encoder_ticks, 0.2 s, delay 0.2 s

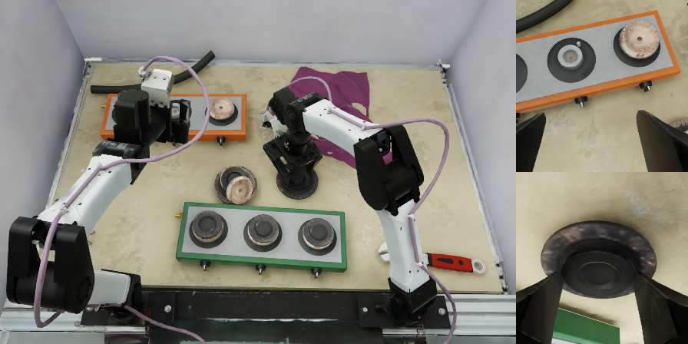R joints 33 128 100 -57 -2 0, 346 -80 24, 4 8 -100, 54 -84 -4, 69. L joints -9 77 50 0 3 2, 402 234 184, 87 -19 -46, -21 -98 0, 87. Camera -175 32 962, 49 -1 -87, 1 -100 1
2418,3506,3183,1403,2023,2042,69,1949,2922,2618,2046,2082,2067,87

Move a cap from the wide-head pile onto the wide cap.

2420,3506,3183,1404,2023,2042,88,1949,2922,2618,2046,2082,2067,88
